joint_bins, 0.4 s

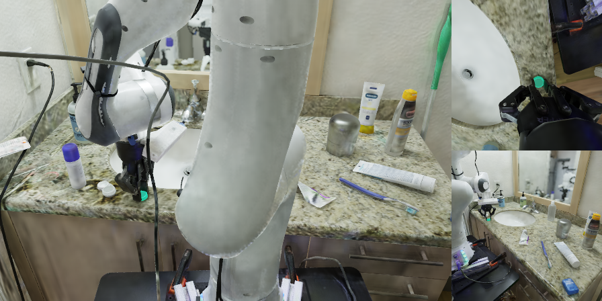R joints 60 -2 -25 -159 -2 156 -30, 313 228 15, 0 0 -100, -92 40 0, 29. Camera -402 46 577, 85 -3 -53, -3 -100 0

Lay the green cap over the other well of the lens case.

128 120 130 132 122 116 139 0
